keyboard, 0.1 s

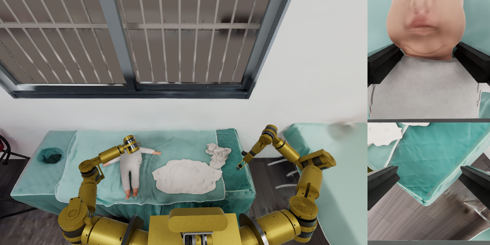R 434 1134 520, -6 100 6, 75 0 66, 90. L -422 1230 715, -23 90 36, 95 13 29, 80. Camera 1286, 1 78 62, 100 -1 0

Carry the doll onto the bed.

L> r3 s1 i1 x41
